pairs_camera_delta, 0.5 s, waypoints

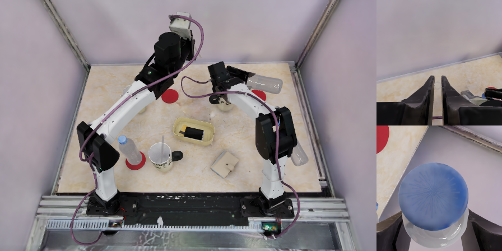R 259 -190 962, 61 -37 70, 10 -84 -54, 54. L 11 -297 799, 33 -81 48, 94 24 -25, 9. Camera 966, -4 -48 -88

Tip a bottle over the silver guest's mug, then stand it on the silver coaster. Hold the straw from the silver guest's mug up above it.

R: position x=+34 y=-37 z=+17 rotation rx=+21.7 ry=-34.2 rz=+23.9 grip=-13 | L: position x=+90 y=+63 z=+2 rotation rx=+1.6 ry=+6.0 rz=+7.8 grip=-9
